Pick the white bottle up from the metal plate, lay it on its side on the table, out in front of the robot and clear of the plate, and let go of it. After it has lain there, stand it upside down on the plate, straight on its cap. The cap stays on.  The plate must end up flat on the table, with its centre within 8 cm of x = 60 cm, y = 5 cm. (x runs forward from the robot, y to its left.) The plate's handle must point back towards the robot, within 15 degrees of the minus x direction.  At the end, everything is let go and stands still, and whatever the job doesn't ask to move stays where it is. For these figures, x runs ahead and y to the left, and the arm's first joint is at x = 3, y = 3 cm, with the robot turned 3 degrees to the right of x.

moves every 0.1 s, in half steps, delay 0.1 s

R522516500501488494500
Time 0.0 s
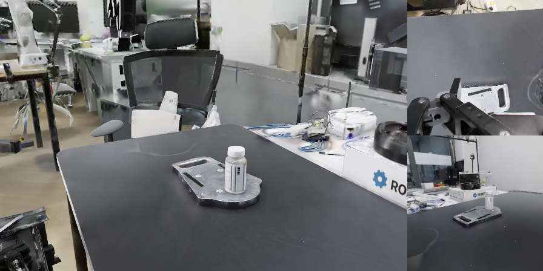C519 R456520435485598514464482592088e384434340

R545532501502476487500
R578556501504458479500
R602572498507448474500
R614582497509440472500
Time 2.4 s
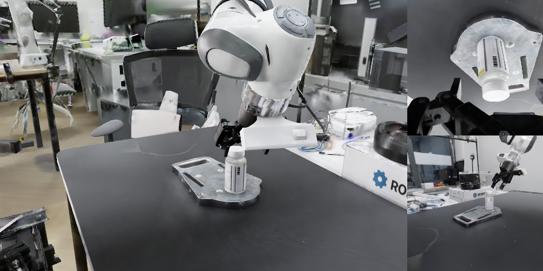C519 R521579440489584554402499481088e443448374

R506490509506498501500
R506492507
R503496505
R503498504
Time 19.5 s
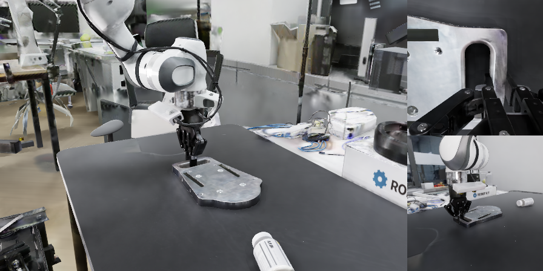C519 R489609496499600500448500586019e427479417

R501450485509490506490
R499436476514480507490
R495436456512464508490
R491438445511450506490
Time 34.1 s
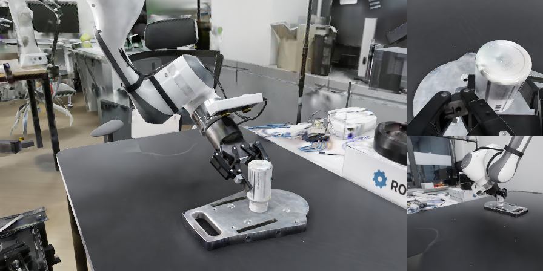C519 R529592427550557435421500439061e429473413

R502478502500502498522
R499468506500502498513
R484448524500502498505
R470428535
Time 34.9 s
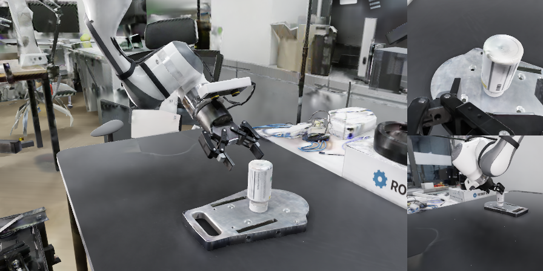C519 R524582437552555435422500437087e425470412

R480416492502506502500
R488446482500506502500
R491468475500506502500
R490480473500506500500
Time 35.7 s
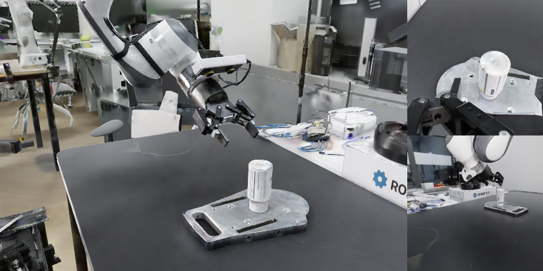C519 R521571439551555435422500438087e423464409

R496488493
R499494496
hold
hold
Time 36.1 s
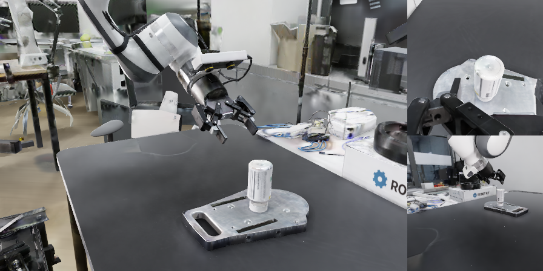C519 R520569437550557434420500439087e423462407

R504502501
R505502503
R507502503
R505502503
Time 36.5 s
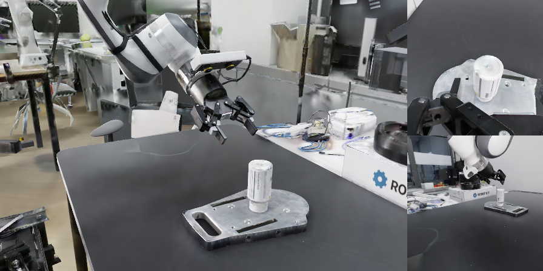C519 R520569437550556434420500439087e423462407

R505502503
R505502503
R505502503
R505502503
R505502503
R505502503
R505502503
R505502503
R503500504
hold
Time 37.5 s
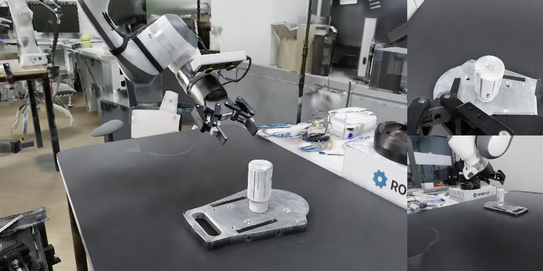C519 R520570437551556434421500439087e423462407

hold
hold
hold
hold
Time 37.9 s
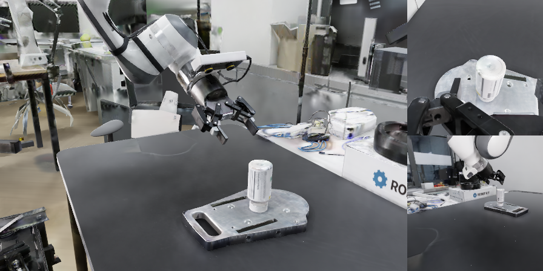C519 R521570438551556435421501439087e423462407

hold
hold
hold
hold
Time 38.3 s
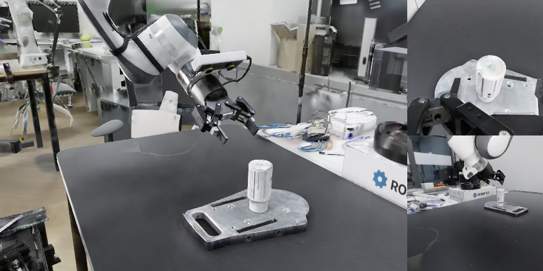C519 R521570438551556435421501439087e423462407

hold
hold
hold
hold
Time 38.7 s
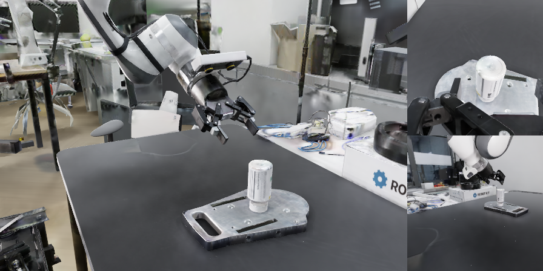C519 R521570438551556435421501439087e423462407

hold
hold
hold
hold
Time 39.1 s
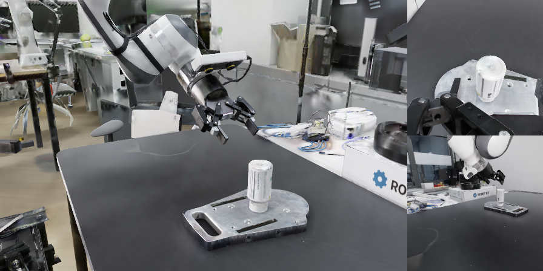C519 R521570438551556435421501439087e423462407

done
